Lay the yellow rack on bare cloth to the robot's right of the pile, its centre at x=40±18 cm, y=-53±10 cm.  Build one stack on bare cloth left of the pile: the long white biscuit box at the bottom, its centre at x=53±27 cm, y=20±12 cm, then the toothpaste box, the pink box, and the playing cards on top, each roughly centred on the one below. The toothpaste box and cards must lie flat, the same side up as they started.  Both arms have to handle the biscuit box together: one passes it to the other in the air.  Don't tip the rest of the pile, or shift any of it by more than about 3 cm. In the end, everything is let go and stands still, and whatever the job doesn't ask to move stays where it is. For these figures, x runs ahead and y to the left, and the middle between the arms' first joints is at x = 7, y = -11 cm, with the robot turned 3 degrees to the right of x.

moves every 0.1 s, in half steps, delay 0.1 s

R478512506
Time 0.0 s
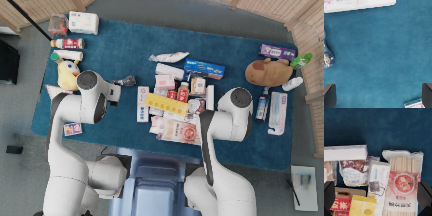C582 R564803292501600498492498400085e552718175 L438805305499600497488497401085e427719189

R459524511
R423546523499508497500
R405556530500514496500
R392564533501514494500
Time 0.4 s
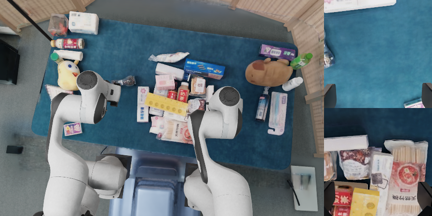C582 R553809295502600498488498401085e552717179 L438805305499600497488497401085e427719189

R392562533501514494500
R395562533498514495500
R393562536498514495500
R398558535500514496500
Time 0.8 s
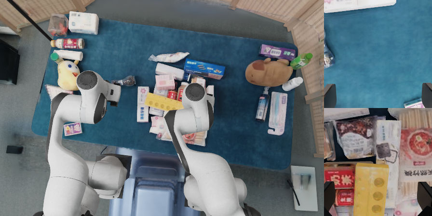C582 R533821300506600498479499402085e550713192 L438805305499600497488497401085e427719189

R404554533500512496500
R432538524500508496500
R453526519
R483510509
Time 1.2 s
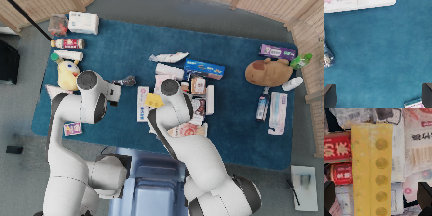C582 R512833306508600497471500404085e546711211 L438805305499600497488497401085e427719189

R496502503
hold
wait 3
R487524507
R475550511
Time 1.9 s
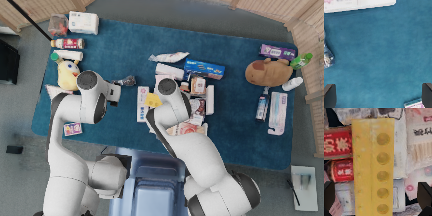C582 R511834307509600497471500404085e546711215 L438805305499600497488497401085e427719189

R465592517
R468612521
R482596515
R495570509
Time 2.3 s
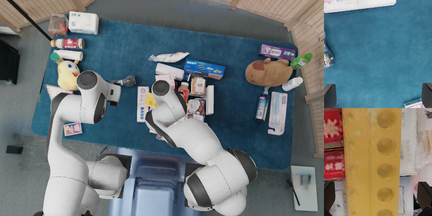C582 R505852309508600497471499404085e546714231 L438805305499600497488497401085e427719189

R507542504
R504538500
R500524500500500500460
R499506502500500500460
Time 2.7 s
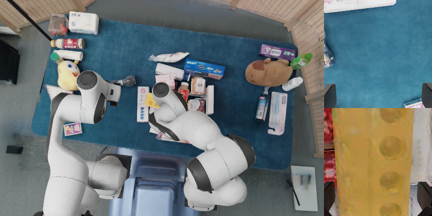C582 R506861310509600497471500404085e546717241 L438805305499600497488497401085e427719189

R498494503500500500460
R498498499500500500460
R498502499500500500460
R498502499500500500460
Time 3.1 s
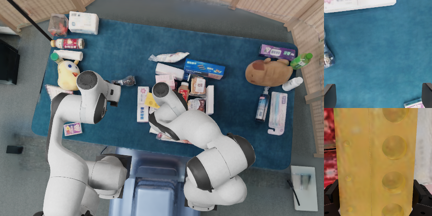C582 R506862310509600497471500404066e546717242 L438805305499600497488497401085e427719189

R498478499500500500460
R500454500
R524420495500502500490
R547404490500506500490
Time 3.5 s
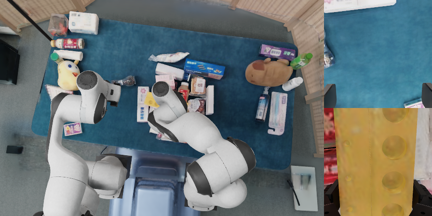C582 R506855310509600498471500404066e546715236 L438805305499600497488497401085e427719189

R589424484501522503490
R610448479501536503490
R627478477503542504490
R626486479503544504490
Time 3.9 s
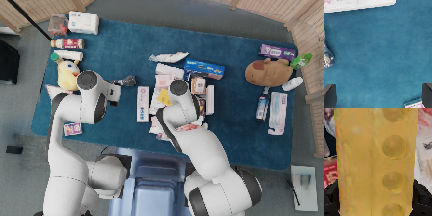C582 R525841307507600497452501412066e547711216 L438805305499600497488497401085e427719189

R624492480503546502490
R625498481503546502490
R625500481505546503490
R626502479504548505490
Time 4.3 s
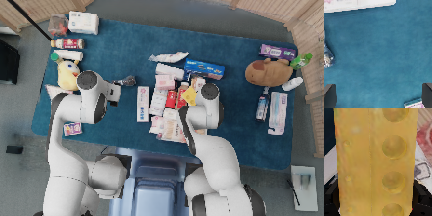C582 R552840303504600497424501435066e549711207 L438805305499600497488497401085e427719189

R625512481503546504490
R622522483503546502490
R613550487503542502490
R604572487503538502490
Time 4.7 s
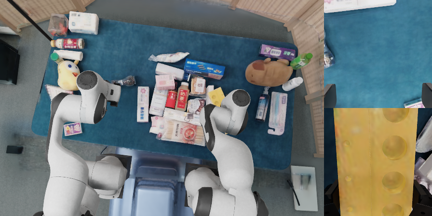C582 R579843299501600499406500466066e552711210 L438805305499600497488497401085e427719189

R575602494502524501490
R552616497501510498490
R519606504
R509586505
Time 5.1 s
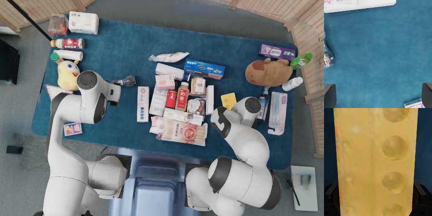C582 R592861296500600499402499481066e562713227 L438805305499600497488497401085e427719189

R502550505
R502532505
R503512504
R503502504
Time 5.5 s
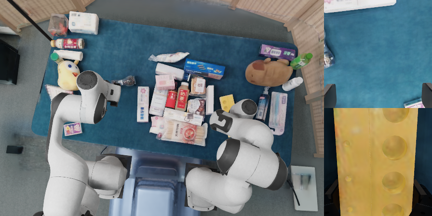C582 R593875297500600500402500481066e570718241 L438805305499600497488497401085e427719189

R502502501
hold
hold
R502502501500500500519
R502500501500500500519
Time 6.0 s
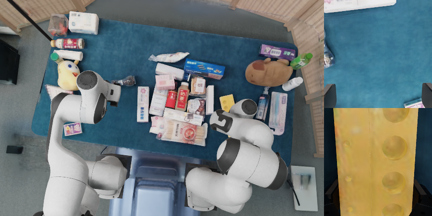C582 R593875297500600500402500481066e570718241 L438805305499600497488497401085e427719189

R502500501500500500519
R500498500500498500512
R498478499
R498458499
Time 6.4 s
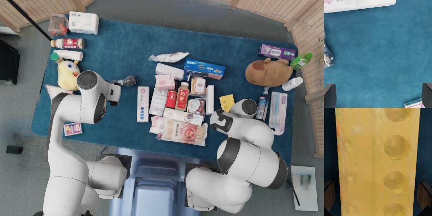C582 R594875297500600500402500480085e569717239 L438805305499600497488497401085e427719189

R495418497499494502500
R491396495499486502500
R470394492499466502500
R449410490500448500500
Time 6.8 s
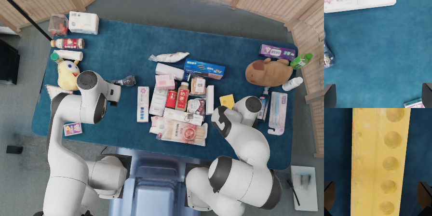C582 R593861298500600500403500475085e563713227 L438805305499600497488497401085e427719189

R420440487499444502500
R411454487499444502500
R402474486499442502500
R400484485502442501500
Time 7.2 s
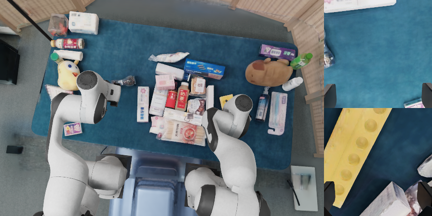C582 R577845296501600499426500433085e552711207 L438805305499600497488497401085e427719189

R400498483499444502500
R400504485499444502500
R403506489499448502500
R406506488502454501500
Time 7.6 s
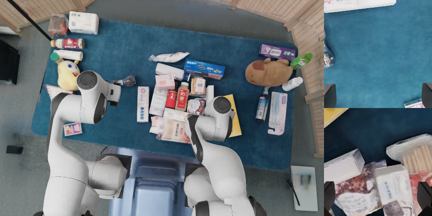C582 R555845293501600499462499408085e550711200 L438805305499600497488497401085e427719189

R428504489502474501500
R450502490500492500500
R481500496
R494500499
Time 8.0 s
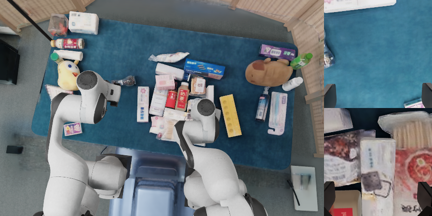C582 R542846292501600500478500402085e550711199 L438805305499600497488497401085e427719189

R501500498
R499500497
hold
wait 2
R498528499500500500490
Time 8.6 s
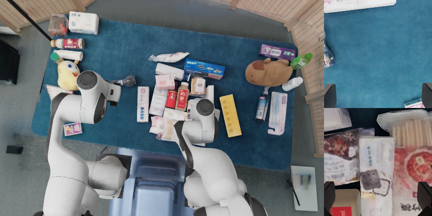C582 R542846291501600500478500403085e550711201 L438805305499600497488497401085e427719189

R496556500500500500490
R495590502502500501493
R495600504
R500576504
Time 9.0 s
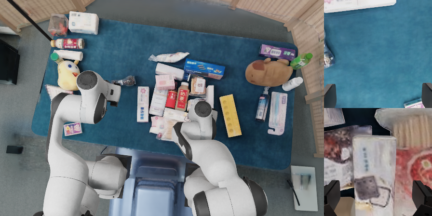C582 R541856291500600499478499402075e550711211 L438805305499600497488497401085e427719189

R501550503
R502512505500500500460
R499500502500500500460
R499496502500500500460
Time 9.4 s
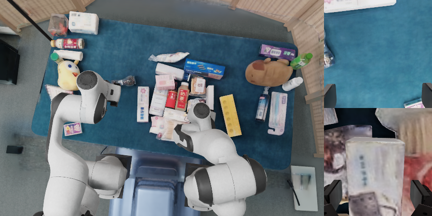C582 R541868291500600500478500402071e551713228 L438805305499600497488497401085e427719189

R498498499500500500460
R499500497500500500460
R499502497500500500460
R499502497500500500460
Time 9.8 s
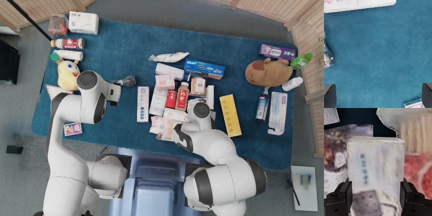C582 R541867292500600500478500402045e551712227 L438805305499600497488497401085e427719189

R499502497500500500460
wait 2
R499484497 L515514502500502496500
R499464497 L529528505498504492500
R498430499 L542542507496508482500
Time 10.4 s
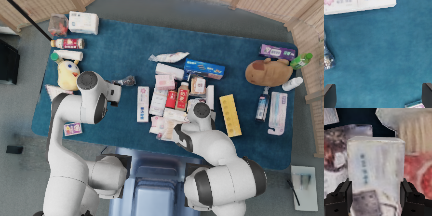C582 R541867292500600500478500402045e551712227 L439805305500600497487498401085e427719189

R498414499 L543542510495510476500
R471412502 L541540509497510473500
R442420509 L542538507496510475500
R399442517498506499490 L546540508496510475500
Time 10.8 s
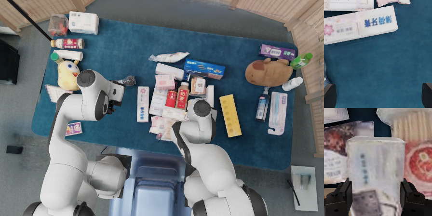C582 R537849292500600500478500402045e549711205 L448815306517598493479497402085e424715197

R382462519498510499490 L543540508496510475500
R373486518500508500490 L543540508497510473500
R375496522500508500490 L543540508497510473500
R382498523500508500490 L538536510496508482500
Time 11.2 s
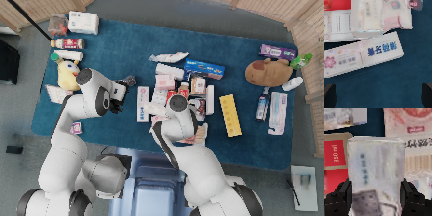C582 R512842295500600500473500404045e547711206 L457823307534593489471499404085e422713207

R386498523500508500490 L534530510499504490500
R419498519 L519512506
R448500512 L506502501
R482498508
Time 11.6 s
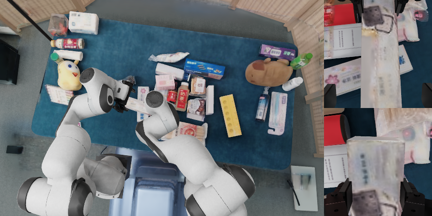C582 R491842299499600500469499405045e544712217 L463828308540591487469500405085e422712214

R495498504
R503498502
R503498502
R503498502
R503496502
R502496501
hold
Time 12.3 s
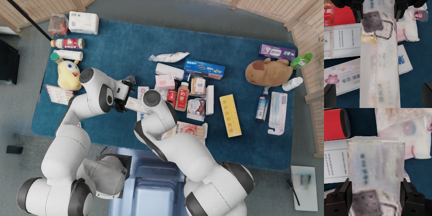C582 R489842299500600500469500405045e543712219 L463828308540591487469500405085e422712214

hold
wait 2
L509524496500500500492
L520548493501500503492
L530572492501500503494
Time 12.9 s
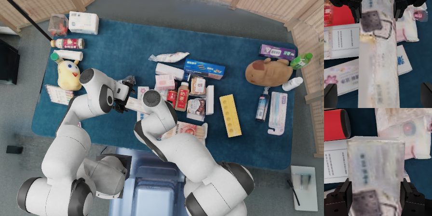C582 R490842299500600500469500405045e543712219 L464830308540591487469500405080e422711216

L535572495
L526554499
L519540499
L510518499502500501460
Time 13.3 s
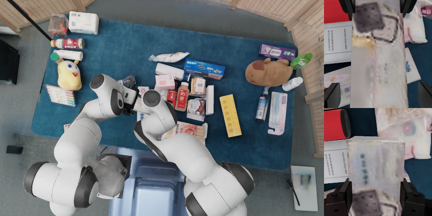C582 R490842299500600500469500405045e543712219 L469843306539591486468499405077e426711225

L504504500502500501460
L502498501502498501460
L502498501500498500460
L500502500500500500460
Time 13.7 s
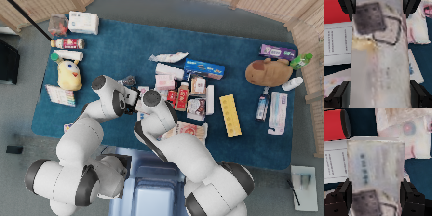C582 R490842299500600500469500405045e543712219 L470844306539591487469500405052e427711226

L499502502500500500460
L499502502500500500460
L499502502500500500460
R499500502500500500540 L499502502500500500460
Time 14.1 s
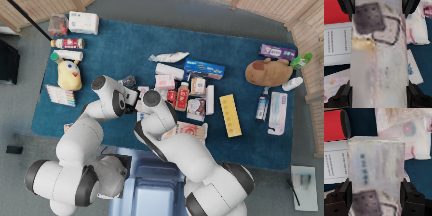C582 R490842299500600500469500405045e543712219 L470844306539591487469500405046e427711226

R499500502500500500540
R499498502500500500540
R501496498498500499531
R509476496498500499522 L488496505
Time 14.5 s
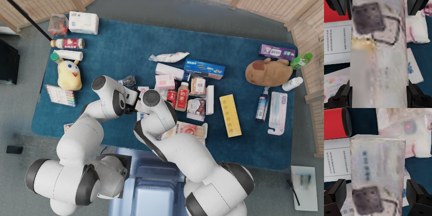C582 R489841300500600500469500405063e543712219 L470845306539591487469500405046e427711227

R514454499500500500513 L472498505
R545440493 L435498509
R572446486 L412498515
R606466479 L383496521500504500490
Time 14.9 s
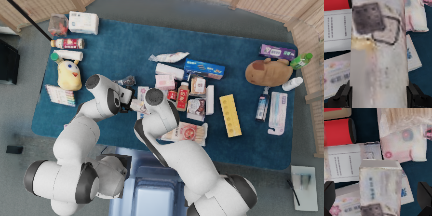C582 R495832299501600500469500405085e545711208 L461845308539591488469501405046e426711227

R617480476 L372498524498510499490
R622490474 L368514527497510501490
R621492476 L372526527497510501490
R621492476 L397560520498510499490
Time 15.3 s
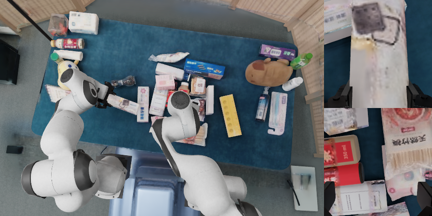C582 R519827295500600500469500405085e549713191 L434846313539591486464501407046e425712234

R624492475 L418584516497510498490
R616492478 L460594510
R608492478 L491584509
R578496484 L507550504
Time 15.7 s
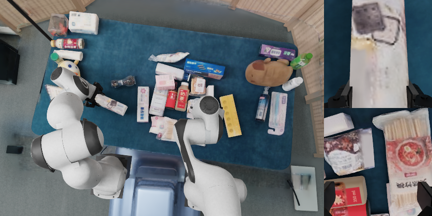C582 R542825291500600500469500405085e550716180 L419861315538591482459499409046e427716254

R554498489 L499530502
R521500496 L496510503
R508502498 L499504502
hold
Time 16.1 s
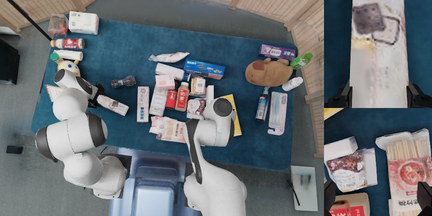C582 R553824288500600500469500405085e550718177 L420869316539590482459500409046e429719261

hold
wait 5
L500500500500500500539
L500500500500500500539
L500500500500500500539
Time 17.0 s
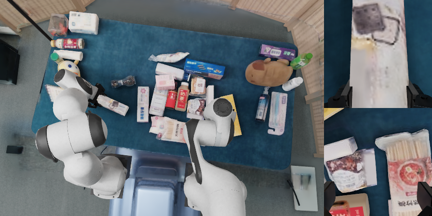C582 R553825288500600500469500405085e550718177 L420869316539590482459500409046e429719261

L500498500500500500532
L500476500500500500524
L500454500500500500516
L515418497503508502508
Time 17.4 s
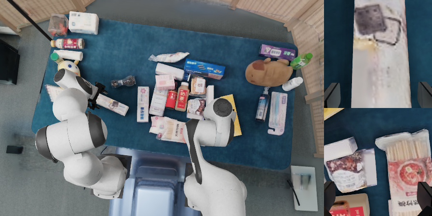C582 R553825288500600500469500405085e550718177 L420867316539591483459500409081e429718258

L531400494507518504500
L558414496511536509500
L566440496515552513500
L580470497516556516500
